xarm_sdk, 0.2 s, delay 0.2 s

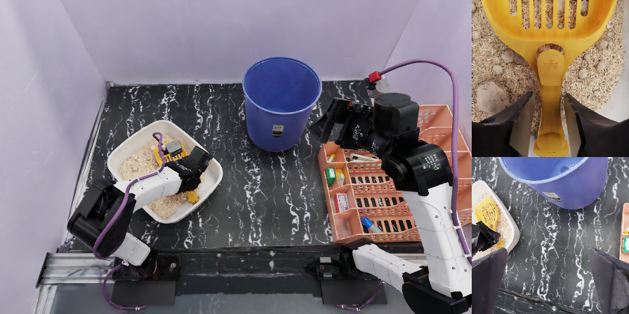R 251 -194 375, 82 31 -48, 13 -92 -38, 86. L 278 210 38, 56 33 -76, 50 -86 0, 30. Camera -182 27 972, 51 1 -86, 0 -100 -1
right.set_servo_cartesian([250.6, -194.2, 374.7, -141.9, -52.1, -23.9])
right.set_gripper_position(850)
left.set_servo_cartesian([278.4, 210.5, 38.4, -179.7, -40.2, 30.1])
left.set_gripper_position(294)

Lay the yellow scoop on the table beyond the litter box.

left.set_servo_cartesian([276.9, 208.3, 35.0, -179.3, -39.4, 29.0])
left.set_gripper_position(0)
